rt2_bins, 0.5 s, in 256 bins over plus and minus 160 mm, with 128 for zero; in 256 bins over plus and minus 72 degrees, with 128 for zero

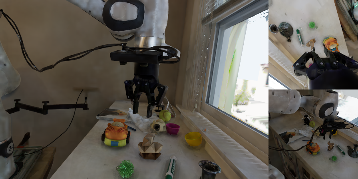R 470 -128 134, -1 0 -100, -70 72 1, 45. Camera 329 -562 266, 24 96 -14, 97 -23 8

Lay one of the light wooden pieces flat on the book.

0 133 121 116 127 128 132 125
